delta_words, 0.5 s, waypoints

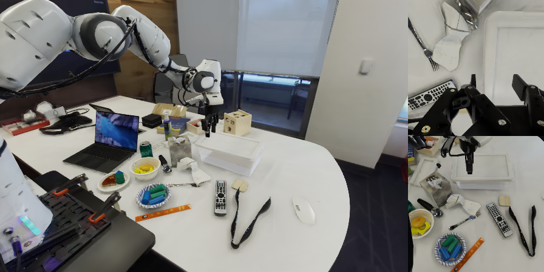R 24 437 891, -2 100 -1, 51 2 86, 57. Camera 642, -1 45 89, 100 2 0

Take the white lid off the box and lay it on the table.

R left 34 down 72 away 12 tipright 1 close 1
